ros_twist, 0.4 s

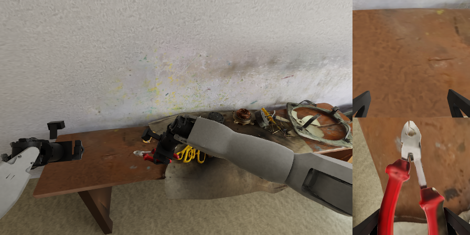R 586 135 84, 8 47 -88, 98 -20 -2, 69. L 556 463 154, 62 5 -78, 10 -100 1, 89. Base. Camera 154 61 693, 74 0 -67, 0 -100 0

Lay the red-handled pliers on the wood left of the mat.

right_twist: {linear: {x: -0.009, y: 0.144, z: -0.008}, angular: {x: 0.01, y: -0.01, z: 0.06}}
right_gripper: {position: 0.028}
left_twist: {linear: {x: 0.000, y: 0.000, z: 0.000}, angular: {x: 0.00, y: 0.00, z: 0.00}}
left_gripper: {position: 0.089}
cmd_vel: {linear: {x: 0.000, y: 0.000}, angular: {z: 0.000}}
